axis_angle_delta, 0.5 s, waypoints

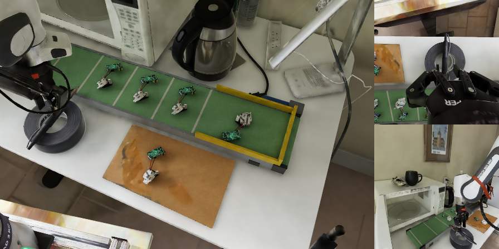R 344 48 104, -18 3 -98, 19 98 -1, 46. Camera -52 -413 818, 51 12 -85, 23 -97 0

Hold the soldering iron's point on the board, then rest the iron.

position: -0.6 0.2 -4.0; rotation: 0.28 -0.86 -0.42 0.8; gripper: 4.2
